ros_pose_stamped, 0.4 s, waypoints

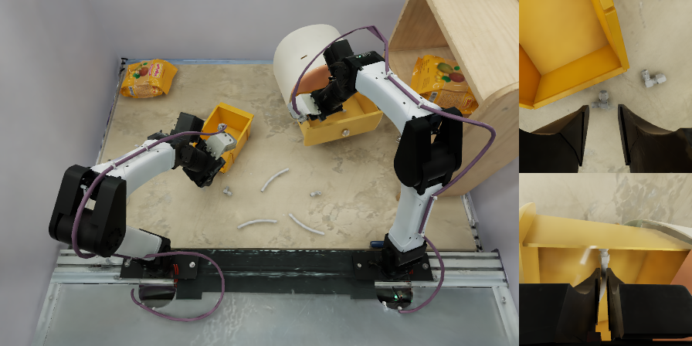R 409 -121 135, 12 45 -89, 82 45 34, 7. L 251 201 44, 27 -32 -91, -76 -65 0, 39. Camera -168 31 879, 46 1 -89, 1 -100 -1
right_pose: {position: {x: 0.4094, y: -0.1213, z: 0.1345}, orientation: {x: -0.468, y: -0.851, z: -0.231, w: 0.058}}
right_gripper: {position: 0.0073}
left_pose: {position: {x: 0.2515, y: 0.2010, z: 0.0435}, orientation: {x: 0.888, y: -0.408, z: 0.194, w: 0.089}}
left_gripper: {position: 0.0395}

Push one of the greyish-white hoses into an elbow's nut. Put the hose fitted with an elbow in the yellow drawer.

right_pose: {position: {x: 0.4136, y: -0.1240, z: 0.1359}, orientation: {x: -0.462, y: -0.856, z: -0.225, w: 0.049}}
right_gripper: {position: 0.0000}
left_pose: {position: {x: 0.2460, y: 0.2139, z: 0.0356}, orientation: {x: 0.899, y: -0.397, z: 0.176, w: 0.066}}
left_gripper: {position: 0.0401}
